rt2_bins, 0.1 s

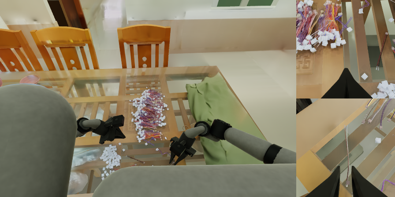R 286 -48 30, -53 47 -70, 67 74 -1, 16. L 391 168 59, 1 -71 -71, -100 0 -1, 0. Base. Camera 63 58 654, 69 -1 -73, -2 -100 0

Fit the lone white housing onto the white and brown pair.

0 128 128 128 128 128 128 210 129 128 128 127 129 131 255 128 128 128
